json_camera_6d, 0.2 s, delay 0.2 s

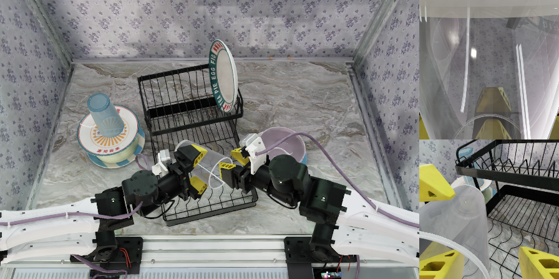R 48 51 780, -74 -36 57, 66 -54 52, 43. L -13 63 781, 78 -46 43, -10 -76 -64, 77. Camera 947, -1 -51 -86
{"right": {"position": [0.048, 0.051, 0.780], "rotation": [-0.117, -0.764, -0.635, 0.664, -0.536, 0.522], "gripper": 0.043}, "left": {"position": [-0.013, 0.063, 0.781], "rotation": [-0.618, -0.458, 0.639, -0.098, -0.761, -0.641], "gripper": 0.077}}

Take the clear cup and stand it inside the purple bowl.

{"right": {"position": [0.045, 0.055, 0.782], "rotation": [-0.125, -0.749, -0.650, 0.644, -0.560, 0.521], "gripper": 0.042}, "left": {"position": [-0.013, 0.063, 0.781], "rotation": [-0.618, -0.460, 0.637, -0.096, -0.761, -0.642], "gripper": 0.037}}
